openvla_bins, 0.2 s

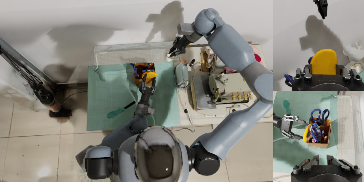R 184 -197 1070, -36 31 88, -12 -95 29, 18. L 82 -94 1170, 22 -94 26, 82 33 46, 58. Camera 1267, -1 -29 -96

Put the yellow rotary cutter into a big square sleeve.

128 128 128 128 128 128 47 128 128 131 128 128 128 42
